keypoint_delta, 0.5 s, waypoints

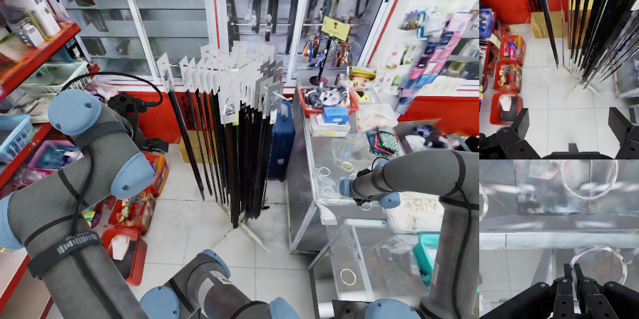R 608 1102 589, 1 100 0, 100 -1 -5, 6. L -274 510 450, -1 87 50, 100 4 -5, 87. Camera 1142, -1 78 63, 100 1 0

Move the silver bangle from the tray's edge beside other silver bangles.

R470504550505499500494499501
